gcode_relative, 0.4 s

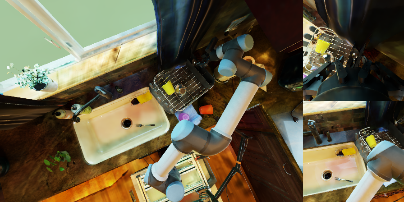R 688 -494 225, 27 27 -92, 57 -82 -8, 63. Camera 462 -41 1032, 13 -5 -99, -40 -92 0

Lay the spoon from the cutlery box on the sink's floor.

G91 G1 X-0.1 Y-0.1 Z-0.3 A0.0 B0.0 C0.0 S63.4
